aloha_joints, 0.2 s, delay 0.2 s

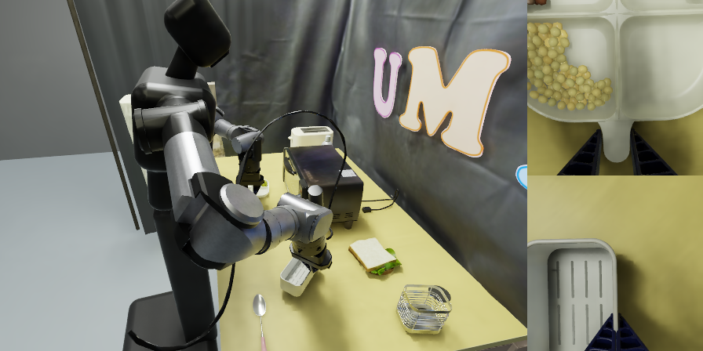R joints -14 -76 35 -113 -64 49 -93, 316 -307 60, 28 24 -93, 64 -76 0, 3. L joints -29 47 -51 -118 40 92 -49, 242 185 23, 3 11 -99, 96 -28 0, 26. Camera 14 -826 728, 24 83 -50, 96 -28 -1
[-0.503, 0.818, -0.894, -2.063, 0.701, 1.612, -0.852, 0.25, -0.245, -1.320, 0.603, -1.975, -1.109, 0.863, -1.628, 0.03]

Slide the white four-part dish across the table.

[-0.570, 0.780, -0.976, -2.064, 0.699, 1.617, -0.877, 0.00, -0.248, -1.317, 0.579, -1.912, -1.122, 0.864, -1.578, 0.00]
